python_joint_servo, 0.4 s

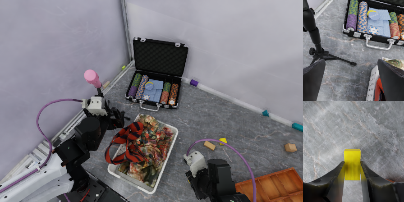R joints 36 82 48 -26 -14 -22, 235 -95 69, 24 48 -84, 89 -46 -1, 24. L joints -11 39 20 4 -32 -19, 284 327 176, 91 34 -23, 39 -90 18, 84. Camera 65 -2 786, 48 29 -83, 52 -86 0
right.servo_j([0.624, 1.438, 0.835, -0.449, -0.245, -0.386])
right.gripper.move(0.024)
left.servo_j([-0.197, 0.679, 0.342, 0.072, -0.552, -0.325])
left.gripper.move(0.084)

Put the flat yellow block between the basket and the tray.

right.servo_j([0.768, 1.385, 0.632, -0.230, -0.124, -0.181])
right.gripper.move(0.000)
